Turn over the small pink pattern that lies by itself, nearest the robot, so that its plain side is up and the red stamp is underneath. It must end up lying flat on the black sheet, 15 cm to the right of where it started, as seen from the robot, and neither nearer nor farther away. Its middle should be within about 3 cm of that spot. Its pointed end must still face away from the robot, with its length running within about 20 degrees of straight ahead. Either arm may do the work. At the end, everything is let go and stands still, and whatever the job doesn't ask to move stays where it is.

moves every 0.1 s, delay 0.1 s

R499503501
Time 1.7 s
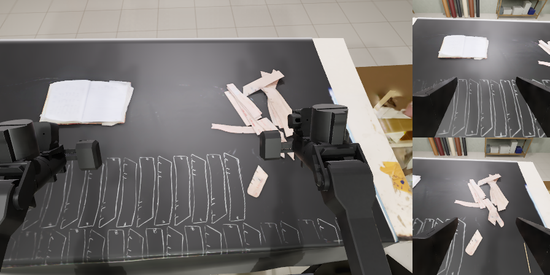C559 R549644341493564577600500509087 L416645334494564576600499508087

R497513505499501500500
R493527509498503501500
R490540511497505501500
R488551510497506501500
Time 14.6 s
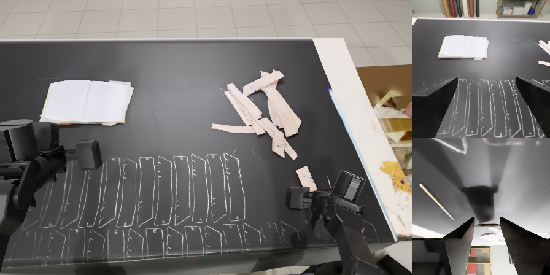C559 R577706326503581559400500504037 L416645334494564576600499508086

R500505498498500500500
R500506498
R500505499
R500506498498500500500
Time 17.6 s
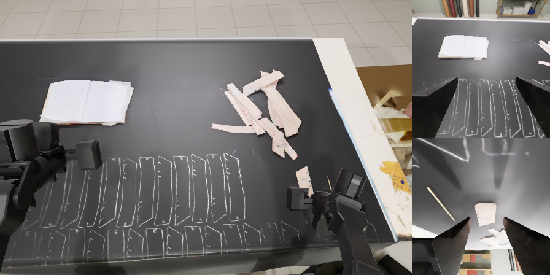C559 R577703324503584554400501505049 L416645334494564576600499508086

R500485499
R500486499
R500492499
R500498499
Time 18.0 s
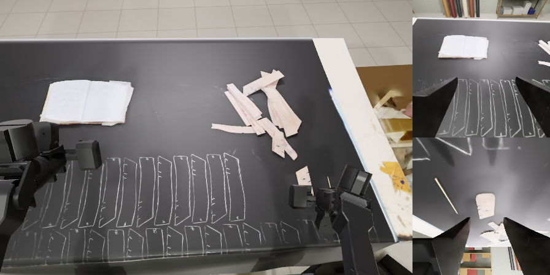C559 R577698323503584554400501505049 L416645334494564576600499508086

hold
hold
hold
hold
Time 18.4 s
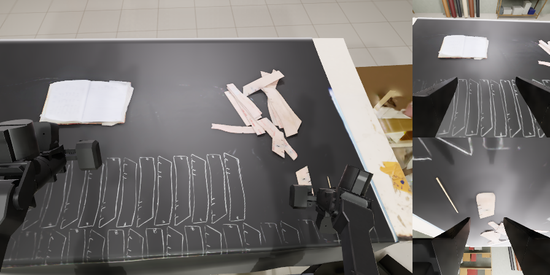C559 R578698323503584554400501505049 L416645334494564576600499508086

hold
hold
hold
hold
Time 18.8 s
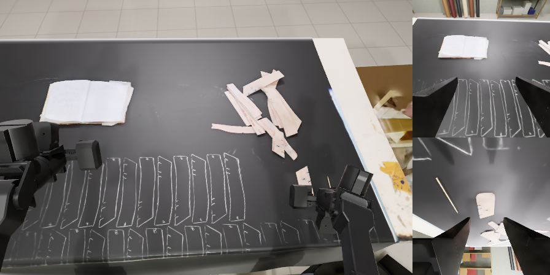C559 R578698323503584554400501505049 L416645334494564576600499508086

hold
hold
hold
hold
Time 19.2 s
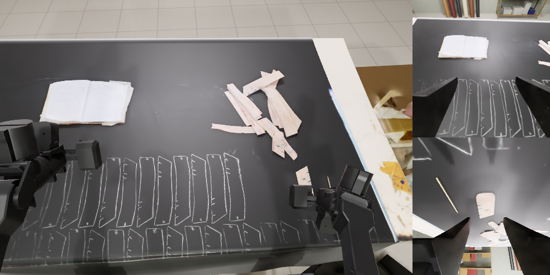C559 R578698323503584554400501505049 L416645334494564576600499508086

done
